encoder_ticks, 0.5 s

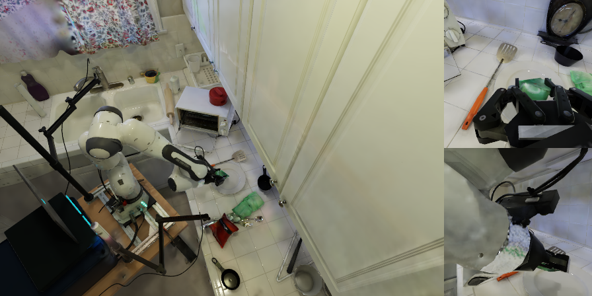R joints -16 -6 -26 -152 127 148 25, 424 -295 91, 84 -14 -53, -13 -99 6, 56. Camera -72 -787 1290, 42 42 -81, 70 -71 0
1867,1985,1757,316,3493,3733,2327,56

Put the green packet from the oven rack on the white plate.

1858,1988,1746,328,3472,3739,2370,16
